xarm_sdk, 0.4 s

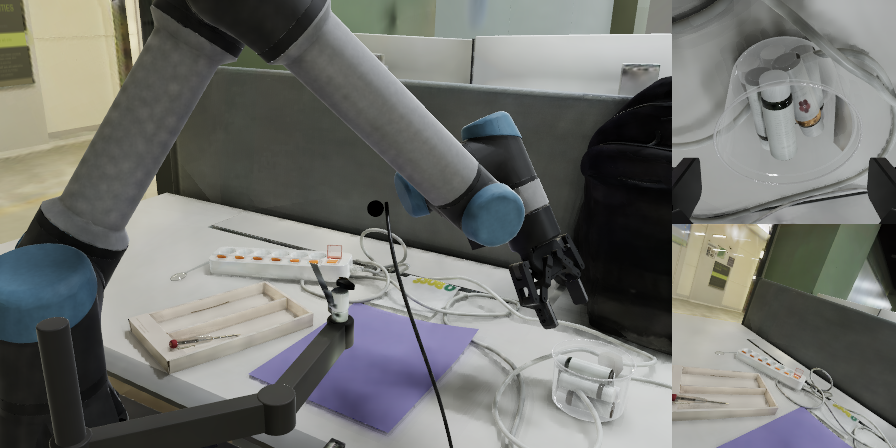R 534 -431 140, -5 -49 -87, 98 -21 7, 85. Camera -352 -606 566, 79 51 -33, 54 -84 0
arm.set_servo_cartesian([534.4, -430.9, 139.6, 175.5, 29.5, 75.6])
arm.set_gripper_position(849)

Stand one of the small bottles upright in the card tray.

arm.set_servo_cartesian([534.3, -431.6, 119.4, 180.1, 32.1, 82.9])
